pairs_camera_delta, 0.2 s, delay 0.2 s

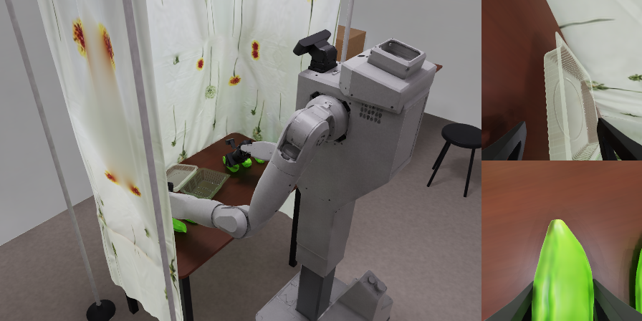R -55 12 2255, -40 34 85, 82 -27 50, 46. L -367 140 2029, -24 -21 95, 11 -98 -18, 61. Base. Head 0 60. Camera 1317, 0 -83 -56

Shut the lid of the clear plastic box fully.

R: position x=+0 y=+2 z=-1 rotation rx=-0.3 ry=+0.0 rz=-0.4 grip=+18 | L: grip=+1 | base forward=+0 left=+0 turn_left=+0.0
